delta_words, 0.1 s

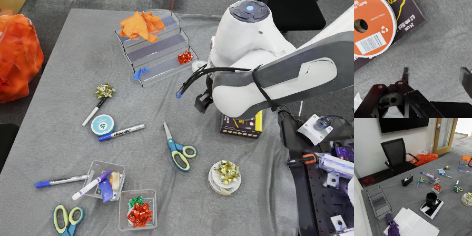R 106 609 370, -6 100 5, -73 -1 -68, 71. Camera 742, 0 89 46, 100 0 0

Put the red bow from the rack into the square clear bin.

R left 16 down 9 away 46 cw 2 tipright 1 open 1
